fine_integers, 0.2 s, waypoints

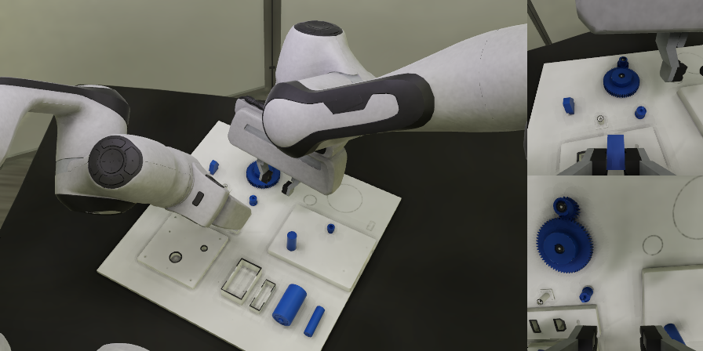R 533 100 88, -25 17 -95, -48 -88 -3, 30. L 511 208 78, 47 -33 -82, -56 -83 0, 11. Camera -125 64 955, 61 5 -79, 9 -100 0
53266,9988,8779,-29132,7412,4357,3038,51057,20793,7789,27107,-8345,8483,1149

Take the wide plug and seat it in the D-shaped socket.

51102,5284,8997,-30066,7208,2307,3226,51141,20756,7345,27365,-7820,8563,0
